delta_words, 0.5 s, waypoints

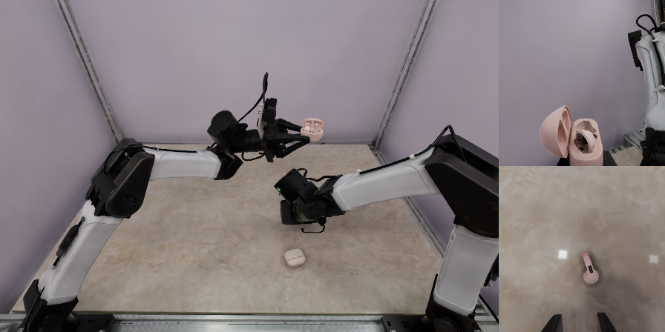R 126 595 488, -9 81 58, 99 5 9, 25. L 125 314 486, 91 -29 -30, -25 19 -95, 20. Camera 642, -1 64 77, 100 1 0

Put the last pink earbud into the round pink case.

R right 7 down 3 away 17 tipaway 5 cw 2 tipright 1 close 1 L right 10 down 33 away 19 tipnear 4 tipleft 4 close 7
